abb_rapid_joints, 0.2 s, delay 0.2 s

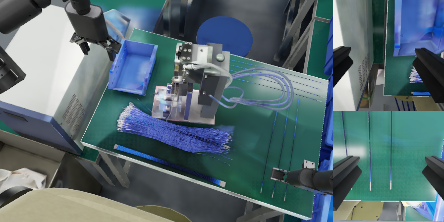R joints -19 48 3 -111 61 82 71, 362 -334 38, 21 -1 -98, 0 -100 1, 76. L joints -151 -76 143 -75 -53 106 -47, 531 335 153, 1 -1 -100, 4 -100 1, 75. Camera 69 -40 938, 40 13 -91, 32 -95 0
T_ROB_R: MoveAbsJ [-19.4,48.3,2.8,-111.4,61.4,82.3,71.1], vmax, fine, tool0;
T_ROB_R: g_MoveTo 75.9;
T_ROB_L: MoveAbsJ [-150.5,-76.1,143.3,-74.5,-53.0,105.5,-47.3], vmax, fine, tool0;
T_ROB_L: g_MoveTo 75.5;

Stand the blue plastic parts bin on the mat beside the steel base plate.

T_ROB_R: MoveAbsJ [-19.6,48.8,2.8,-111.2,61.4,82.2,71.2], vmax, fine, tool0;
T_ROB_R: g_MoveTo 77.6;
T_ROB_L: MoveAbsJ [-150.6,-70.1,145.5,-83.9,-58.6,108.0,-50.5], vmax, fine, tool0;
T_ROB_L: g_MoveTo 77.6;
